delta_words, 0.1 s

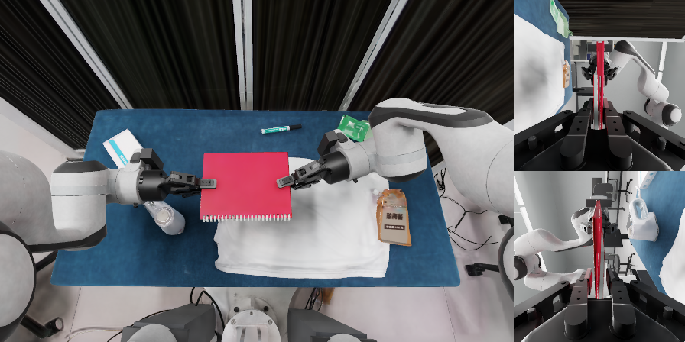R 72 628 221, -95 0 -33, -1 100 0, 21. L -110 628 217, 100 1 2, 1 -100 0, 11. Camera 858, 1 93 38, 100 -1 0

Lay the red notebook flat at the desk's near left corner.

R tipaway 0 open 17 L up 1 tipaway 0 close 11
